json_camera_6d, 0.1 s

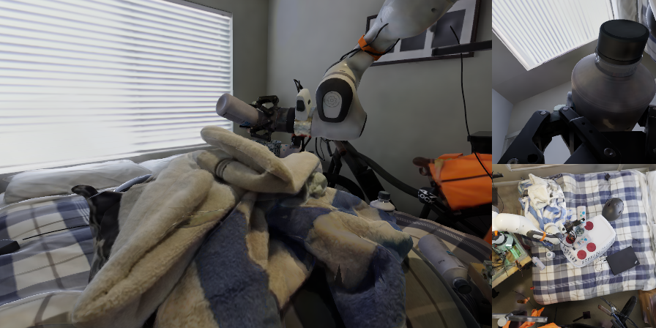R -4 -150 826, -91 -14 38, -21 97 -13, 65. Camera 479, 1 -97 -24
{"arm": {"position": [-0.004, -0.150, 0.826], "rotation": [0.355, 0.198, 0.914, -0.206, 0.970, -0.131], "gripper": 0.065}}

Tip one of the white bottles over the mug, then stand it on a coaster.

{"arm": {"position": [0.004, -0.154, 0.808], "rotation": [0.355, 0.193, 0.915, -0.221, 0.968, -0.119], "gripper": 0.025}}
